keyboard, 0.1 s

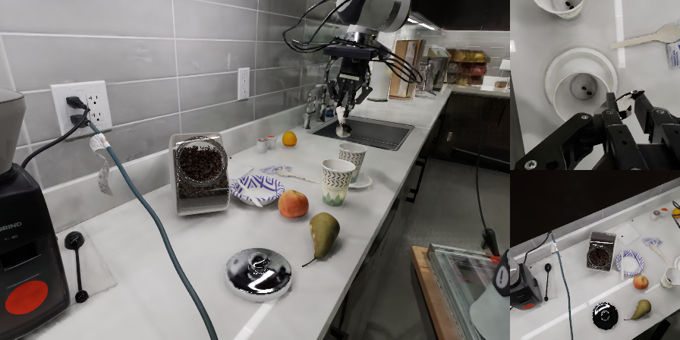R 270 193 904, -14 98 -11, -78 -4 63, 24. Camera 413, 1 40 92, 100 -3 0

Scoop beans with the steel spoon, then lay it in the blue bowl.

> a22 f2 s18 i2 q5 x23
